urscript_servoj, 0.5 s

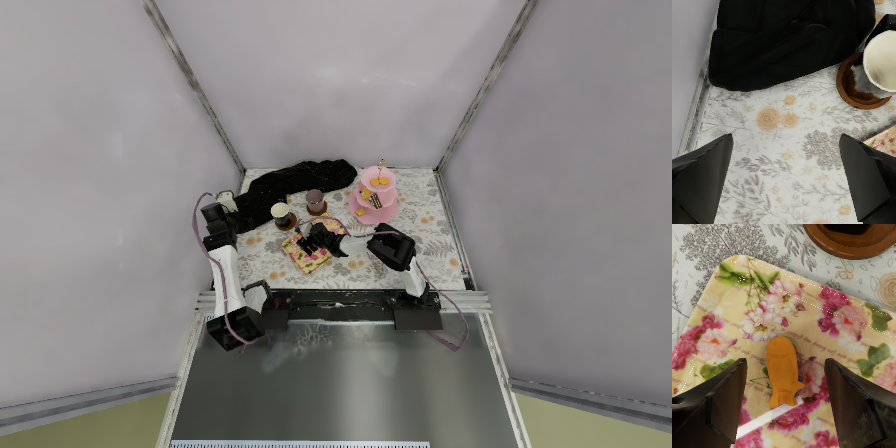R joints 60 120 66 23 -3 -2, 258 163 44, 38 77 -52, 90 -44 0, 62. L joints 22 52 51 -36 8 5, 264 397 223, 79 18 -59, 22 -97 0, 83. Camera -168 3 961, 49 2 -87, 0 -100 -2
servoj([1.0418, 2.0912, 1.1530, 0.3944, -0.0565, -0.0413]) # right
rq_move(73) # right
servoj([0.3761, 0.9124, 0.8977, -0.6196, 0.1427, 0.0932]) # left
rq_move(9) # left

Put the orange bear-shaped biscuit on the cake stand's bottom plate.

servoj([1.0465, 2.1664, 1.1499, 0.4689, -0.0852, -0.0602]) # right
rq_move(8) # left
